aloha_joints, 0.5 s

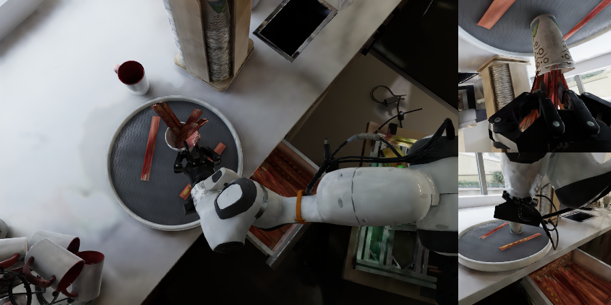R joints 40 19 -23 -109 -72 124 133, 696 40 178, 52 -73 -45, 85 47 22, 21. Camera 524 262 1131, 6 -23 -97, -97 -26 0
[0.691, 0.336, -0.409, -1.911, -1.250, 2.170, 2.320, 0.25]

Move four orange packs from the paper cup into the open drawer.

[0.681, 0.333, -0.404, -1.913, -1.248, 2.184, 2.318, 0.00]
